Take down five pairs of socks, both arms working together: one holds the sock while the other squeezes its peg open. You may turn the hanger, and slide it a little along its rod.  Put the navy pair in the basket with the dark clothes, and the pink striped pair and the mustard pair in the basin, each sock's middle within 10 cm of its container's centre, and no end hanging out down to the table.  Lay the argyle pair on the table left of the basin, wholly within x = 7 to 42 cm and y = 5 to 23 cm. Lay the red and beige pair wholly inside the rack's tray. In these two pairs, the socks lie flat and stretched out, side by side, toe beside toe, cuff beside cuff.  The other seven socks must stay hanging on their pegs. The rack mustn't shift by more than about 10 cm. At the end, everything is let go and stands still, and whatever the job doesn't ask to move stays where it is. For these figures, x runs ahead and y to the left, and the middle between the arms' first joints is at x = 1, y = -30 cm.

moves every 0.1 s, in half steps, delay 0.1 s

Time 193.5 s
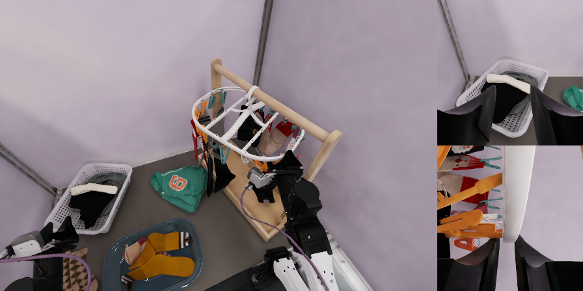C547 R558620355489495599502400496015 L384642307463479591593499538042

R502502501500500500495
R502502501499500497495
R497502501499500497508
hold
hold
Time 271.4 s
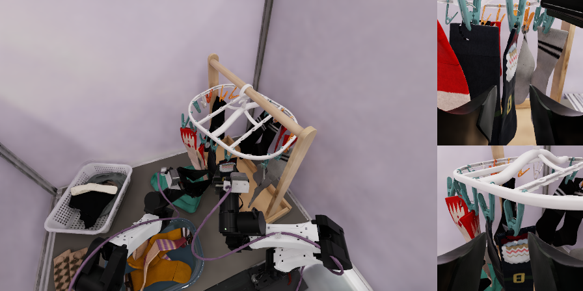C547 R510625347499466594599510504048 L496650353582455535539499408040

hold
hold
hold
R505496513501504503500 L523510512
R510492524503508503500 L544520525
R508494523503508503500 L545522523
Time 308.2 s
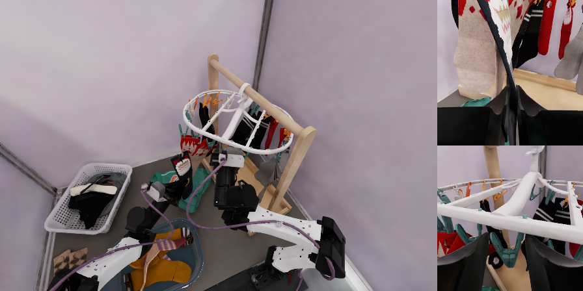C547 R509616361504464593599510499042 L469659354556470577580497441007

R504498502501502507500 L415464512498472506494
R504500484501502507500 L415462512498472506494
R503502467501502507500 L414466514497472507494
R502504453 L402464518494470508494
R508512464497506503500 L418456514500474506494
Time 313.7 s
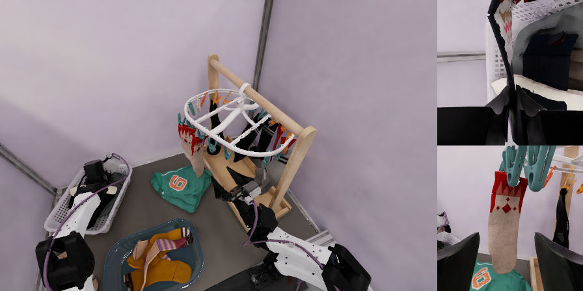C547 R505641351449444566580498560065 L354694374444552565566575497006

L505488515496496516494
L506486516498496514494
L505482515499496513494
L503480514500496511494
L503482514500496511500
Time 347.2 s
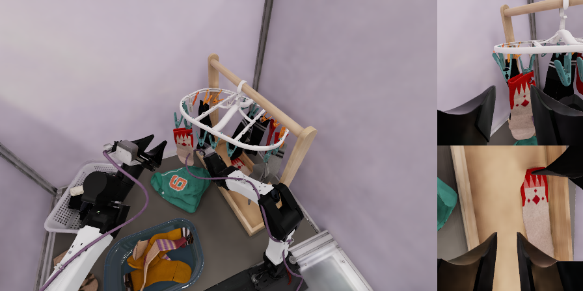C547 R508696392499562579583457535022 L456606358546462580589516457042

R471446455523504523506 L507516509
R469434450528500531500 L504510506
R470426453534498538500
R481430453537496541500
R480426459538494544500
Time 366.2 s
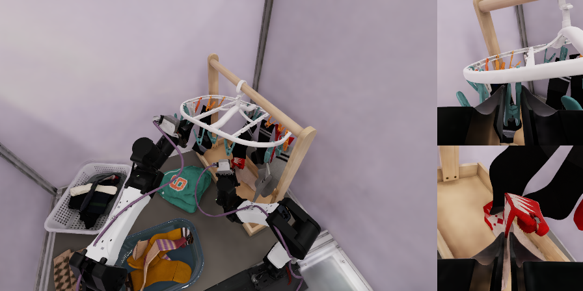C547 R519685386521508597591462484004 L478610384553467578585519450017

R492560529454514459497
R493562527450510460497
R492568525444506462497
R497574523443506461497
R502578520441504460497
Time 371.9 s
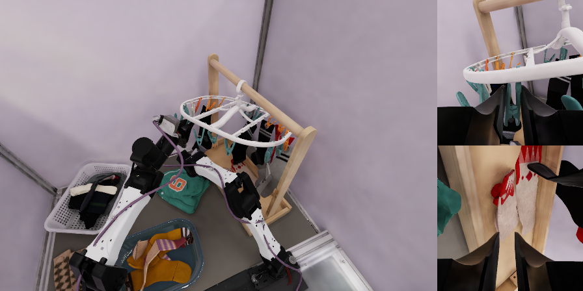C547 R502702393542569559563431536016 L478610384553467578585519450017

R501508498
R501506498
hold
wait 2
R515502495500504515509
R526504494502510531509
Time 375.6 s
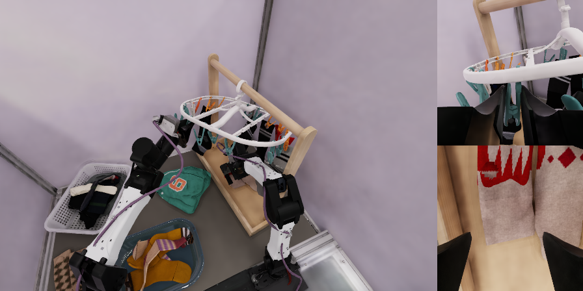C547 R525712391479589540587498550086 L478610384554467578584519450017

R500498504
hold
hold
hold
hold
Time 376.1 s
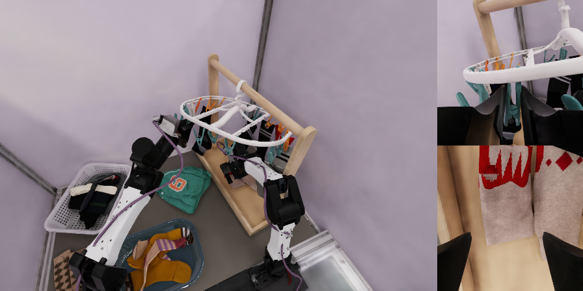C547 R525712391479589541587498550086 L478610384554467578584519450017

hold
R500508500499500497485
R500516500499500497485
R498522499499500497473
R499528497498500499483
R496530498498500499473
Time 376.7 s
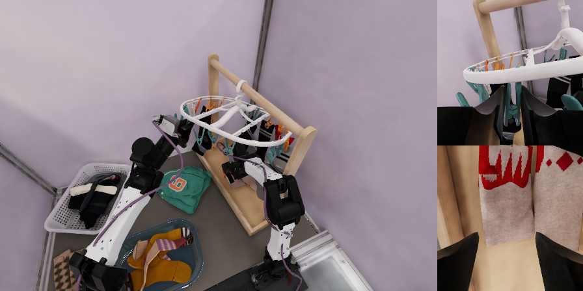C547 R525713391479589541587498550056 L478610384554467578584519450017

R496532500498500499484
R496536500499500497489
R496544500
R496552498
R497556501
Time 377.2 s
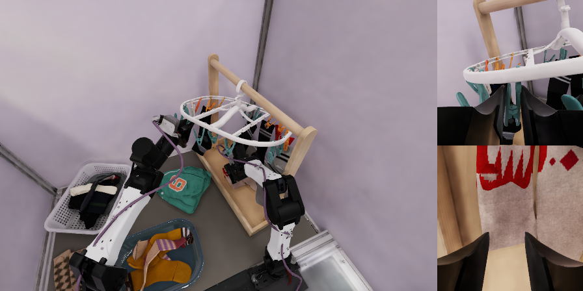C547 R525716391479588542587497550041 L478610384554467578584519450017

R499558502
R499556502
R497544501
R497532501
R499512502496500498504
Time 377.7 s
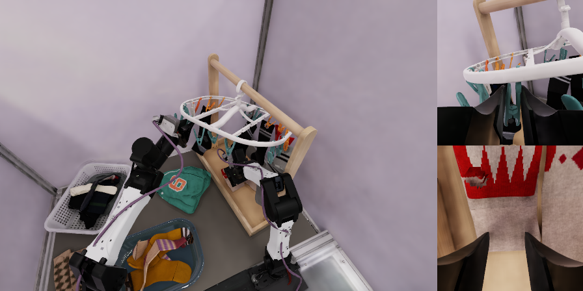C547 R525722391479588542587497550041 L478610384554467578584519450017

R501500503
R504488502496500498509
R504478502496500498506
R502478505496500498540
R502476510499500497537
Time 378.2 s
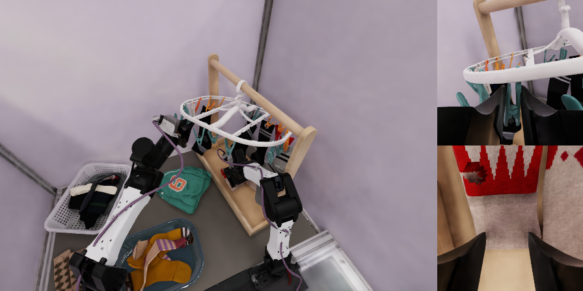C547 R525722390479589540587498549059 L478610384553467578584519450017

R502478512501500498527
R501484509
R501486509
R501484509
R501486509
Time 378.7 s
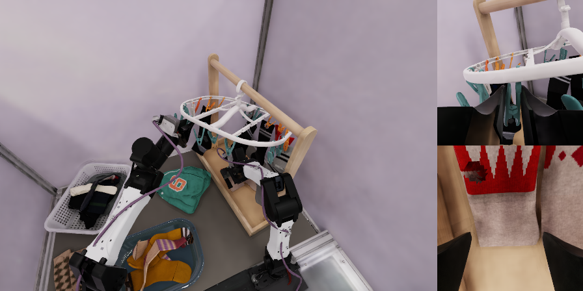C547 R525720390479589540587498550085 L478610384553467578584519450017

R500492504
hold
hold
hold
hold
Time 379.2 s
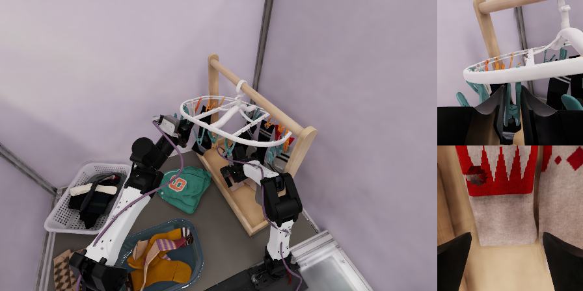C547 R525719391479589540587498550085 L478610384553467578584519450017

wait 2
R501510503
R501518503
R501526503501502503500
R499536502
R500546500
R499556491495500502500
R501556487493500501500
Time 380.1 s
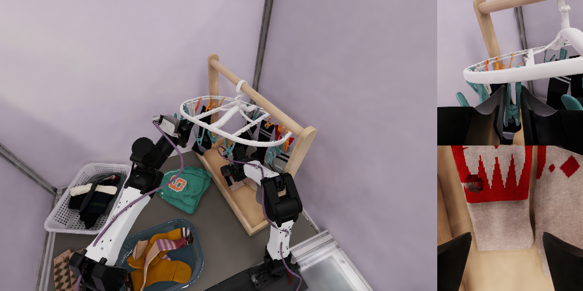C547 R525720393478587544587497549085 L478610384553467578584519450017

R502550486491500501500
R502542484491500501495
R500538485493500501495
R501538483491500501492
R501540483491500501492
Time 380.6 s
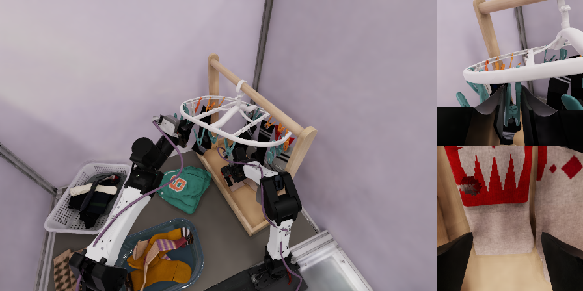C547 R525721393479587544587497549080 L478610384553467578584519450017

R501536483491500501492
R500530485493500501492
R504526486494500500492
R506526485493502497492
R508526482491502496492
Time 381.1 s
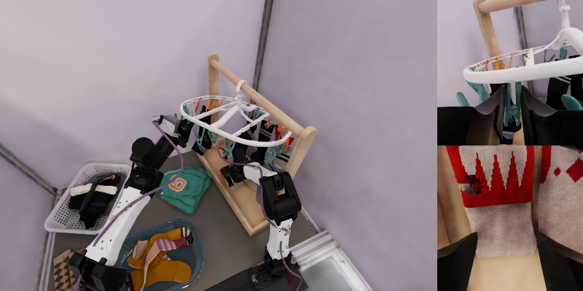C547 R524722394477586545587498550067 L478610384553467578584519450017

R508528480489502495492
R507528477488500497492
R508528475486500496492
R508528475486500496492
R509528473486500496492
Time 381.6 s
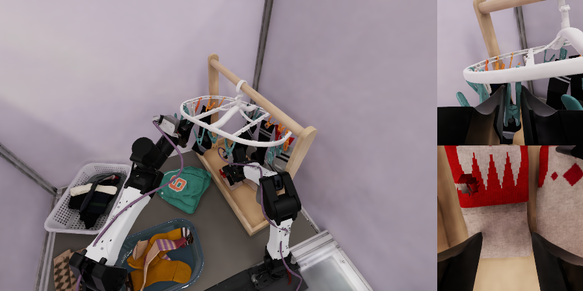C547 R524722395477586546587497549056 L478610384553467578584519450017

R509528473486500496494
R507528473486500496500
R507528473486500496500
R507528473486500496500
R507528473486500496500
R507528473486500496500
R507528473486500496500
R507528473486500496500
R507528473486500496500
R507528473486500496500
R507528473486500496500
R507528473486500496500
R507528473486500496500
R507514473486500496500
R507500473486500496500
R505486472486500496500
R505472472486500496500
R504452474486500496500
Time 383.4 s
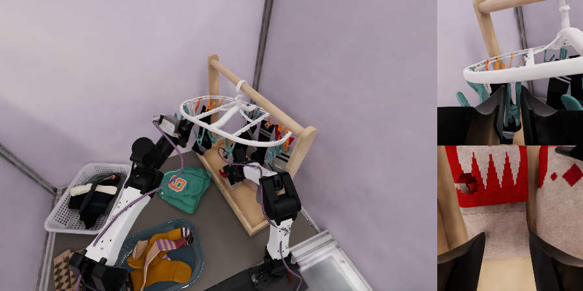C547 R525722394477587545587497549051 L478610384553467578585519450017

R501432477490500498500
R496408488
R490386502
R485368509509500504500
R485360509511500505500
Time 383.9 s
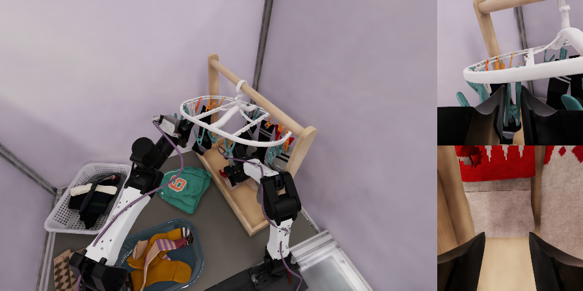C547 R526719390480591535587500550051 L478610384553467578585519450017

R484358506511500505500
R487362501511502505500
R486362496511502505500
R487362495511502505500
R487384495512502503500
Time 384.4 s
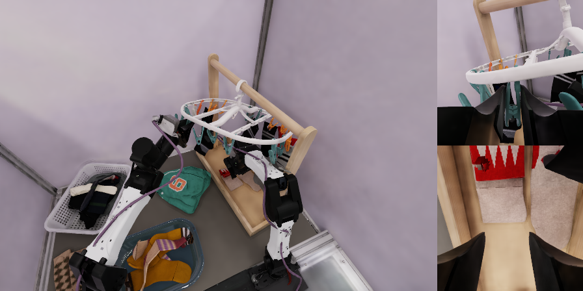C547 R526702392480591536587500549051 L478610384553467578585518450017

R488406493512500503500
R489430489510500502500
R489438491511500505500
R487436499514500504500
R486434503516500504500
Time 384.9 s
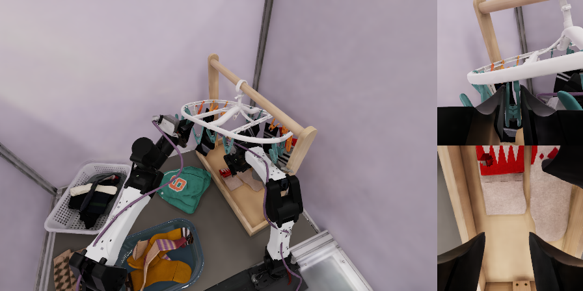C547 R525699390480592534587501549051 L478610384553467578585518450016

R488438504516500504500
R493452506514500504500
R501476503506502500500
R503498503
R504510502
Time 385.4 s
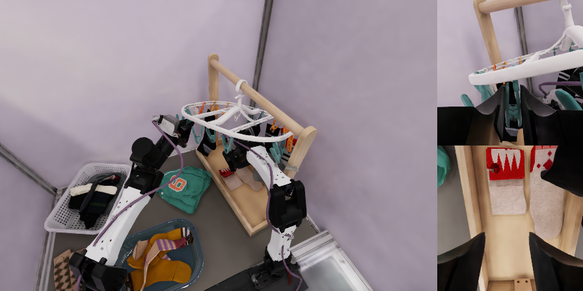C547 R524689391478588541587499549051 L478610384553467578585518450016

R502514501
R501514503
R499512502
R499512502
R499512502
R499512502
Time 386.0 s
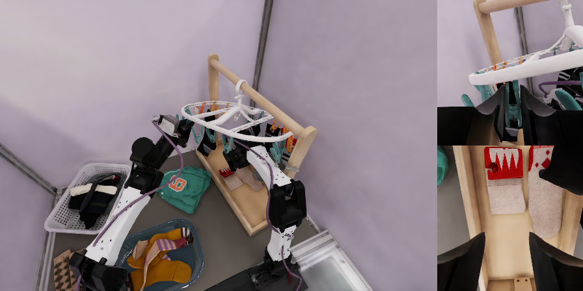C547 R524689391479589541587499549051 L478610384553467578585518450016

R499508502
R499504502
hold
hold
hold
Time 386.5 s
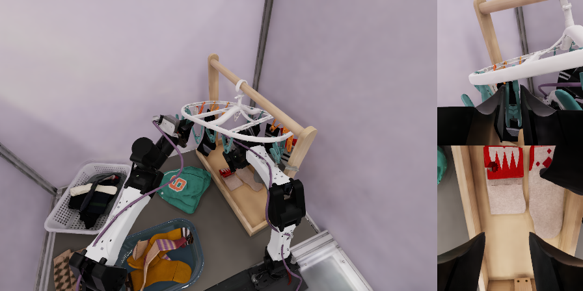C547 R524691391479589540587499549051 L478610384553467578585519450016

R477506488510502496500
R452512474519504491500
R444518468526500485495
R448508470529496482495
R477494497534486482500
R500492515533480479500 L505500498
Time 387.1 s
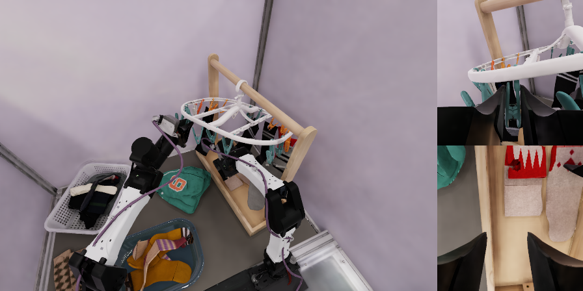C547 R513696384484587546584487553047 L477610384553467578585519451016

R513498521529470473500 L506500496
R516500520526460470500 L506500496
R511502515525454467500 L506498496
R509502515523450466500 L506500496
R509500515523450466500 L505498498
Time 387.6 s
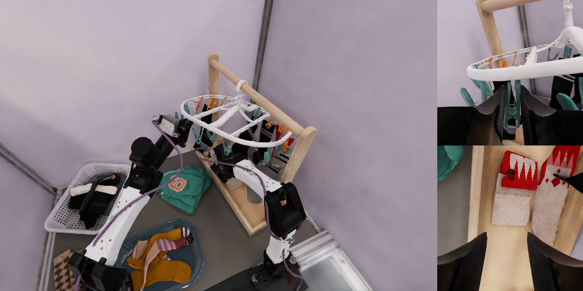C547 R514699387488584553568469566047 L477610384552467578585519451016

R506496516525448467500
R507496514525448467500
R507496514525448467500
R506496516525448467500
R505496515525448467500
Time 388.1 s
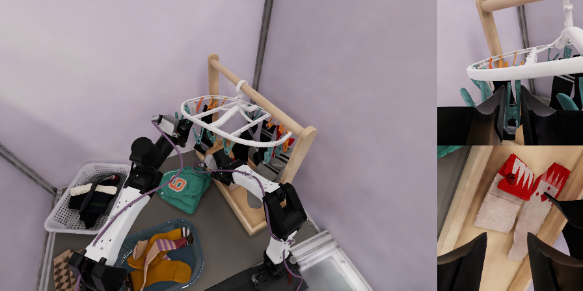C547 R514702389487582556539452579047 L477610384552467578585518451016

R505496515525448467500
R503496514525448467500
R502494516525448467500
R500494515524448469500
R500492515524448469500
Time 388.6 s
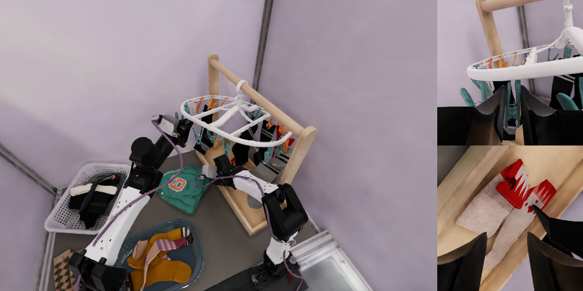C547 R515706391486580559505441581047 L477610384552467578585518451016

R500494515524448469500
R503498519522450472500
R505504524523452477500
R509512530521458487500
R514516534517466496500
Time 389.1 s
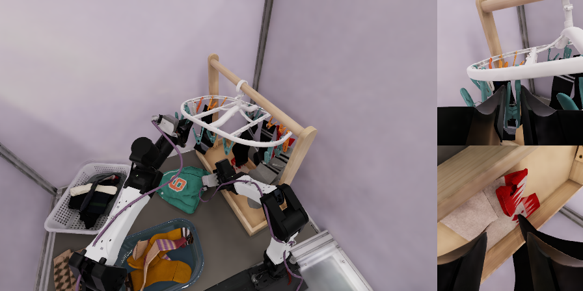C547 R515709393482577562473436572047 L477610384552467578585518451016

R511516535514472502500
R505520530511476505500
R500526522509478504500
R501528513505482504500
R502524510505486504500
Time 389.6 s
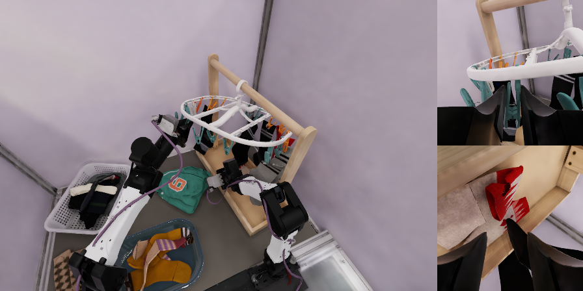C547 R518712399476573564467432565047 L477610384553467578585518451016

R502520510505486504500
R503522508503488503500
R506524507502488505500
R506522502500490504500
R505518498501492503500
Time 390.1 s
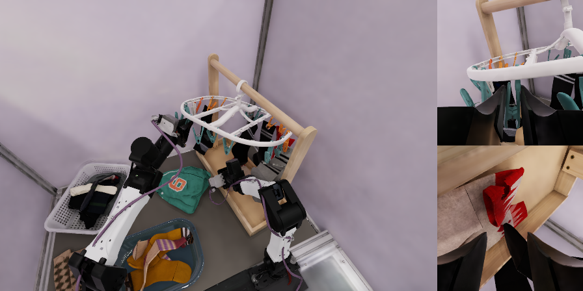C547 R518714401472571565465430562047 L477610384553467578585519451016

R502514494499492502500
R500514494499494502500
R501516492497494501500
R503516493
R503514493
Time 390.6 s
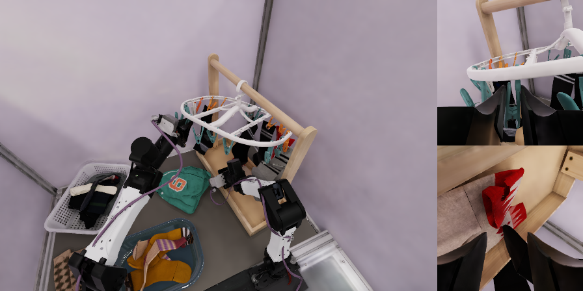C547 R518714401470570565465429561047 L477610384553467578585519451016

R502510494
hold
hold
hold
hold
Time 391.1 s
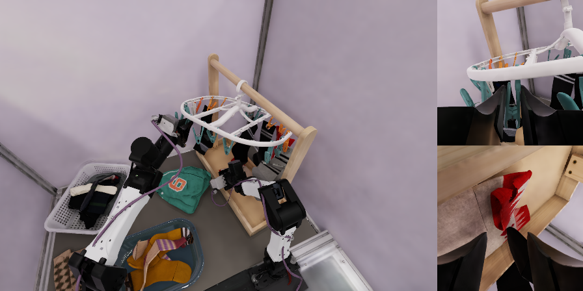C547 R518715401469571564464429561047 L477610384553467578585519451016

hold
R496510505497500501500
R491518511496498500500
R491518511
R487506521
R484504524
R487504521
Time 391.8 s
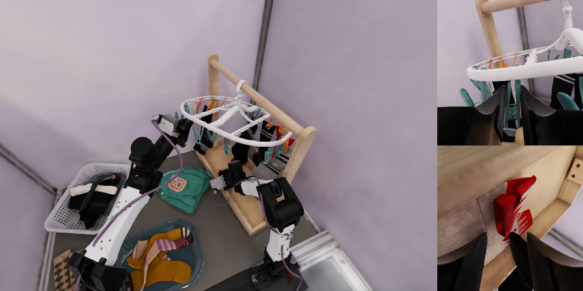C547 R517718402468571563464430561046 L477610384553467578585519451016

R488504519
R489504515
R487504516
R487504516
R489504517
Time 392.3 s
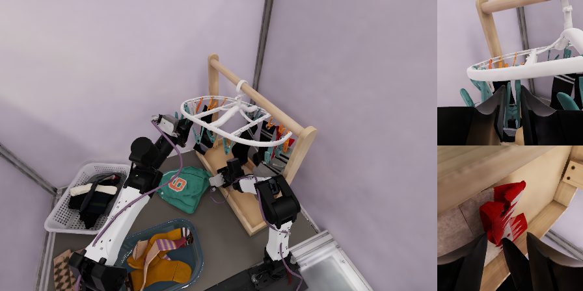C547 R516718406467570563465429560045 L477610384553467578585519451016

R492506514
R494506508495502496500
R497506503495502496500
R498506499495502496500
R500506500495502496500
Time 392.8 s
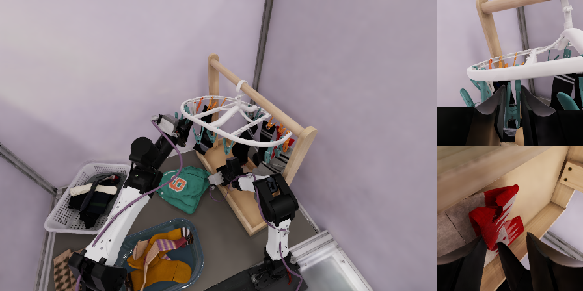C547 R515717408467570564465428560045 L477610384553467578585519451016

R500506500495502496500
R500506500495502496500
R499504497
hold
hold
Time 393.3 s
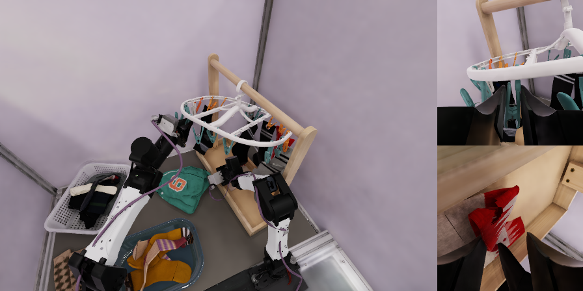C547 R515718408468571562464430562045 L477610384553467578585519451016

hold
hold
hold
hold
hold
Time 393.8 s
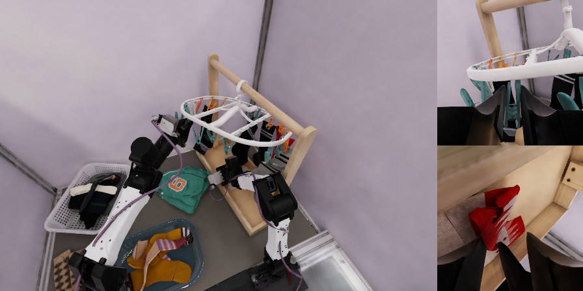C547 R515718408468571562464430562045 L477610384553467578585519451016

hold
R498496499501500503500
R497488501505500504500
R497482503508500506500
R496474505512500507500
R492468508515500511500
R491460511521500513500
R489456515522500514500
R486452518522500514500
R489456517519498512500
R490460513517500511500
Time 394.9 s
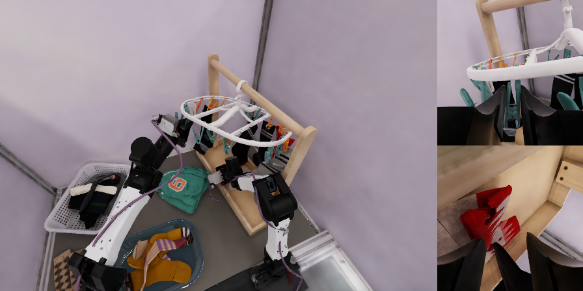C547 R514716410467567566465426558045 L477610384553467578585519451016

R494464510515500511500
R494466508513500510500
R495468507511500509500
R495470507511500509500
R496472505510500508500
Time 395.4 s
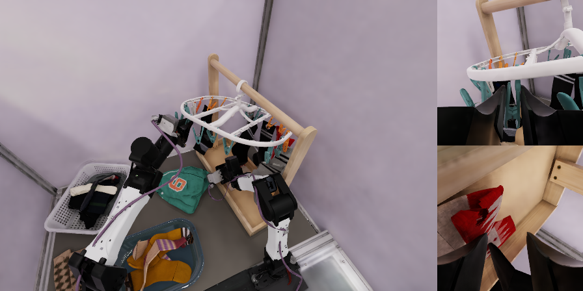C547 R514715410466566568466425556045 L477610384553467578585519451016

R496472505508500508500
R498474506507500505500
R498478506507498505500
R497490501
hold
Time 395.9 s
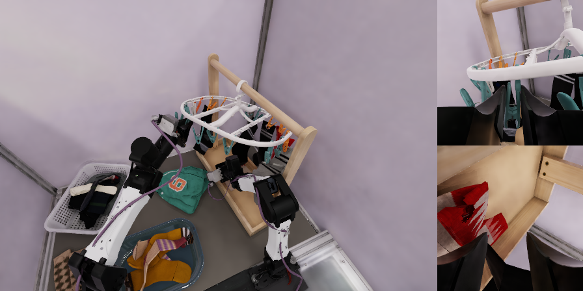C547 R513711411465561571469421553045 L477610384553467578585519451016

R501508498
R501506498
R501504498
R499504497
R501504498
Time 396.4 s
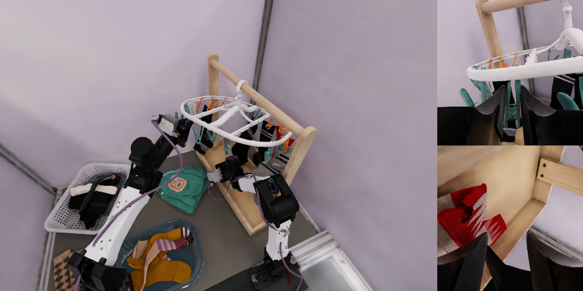C547 R513711411463561571469421552045 L477610384553467578585519451016

R501504498
R501504498
R501504498
R503504499
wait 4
R488490486490504494505
R477476473480510490505
R477470473474520494507
R475452483477528503500
R494460493478538512506
